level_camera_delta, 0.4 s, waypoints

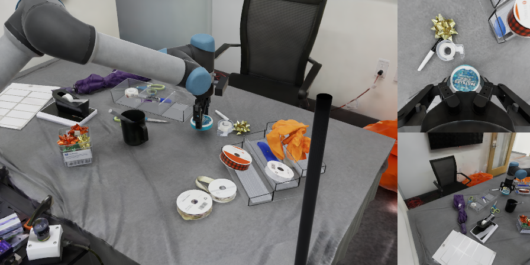R 13 780 1221, 0 100 0, -27 0 -96, 74. Camera 837, 0 56 83, 100 0 0

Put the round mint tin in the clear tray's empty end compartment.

R501460501500500499460
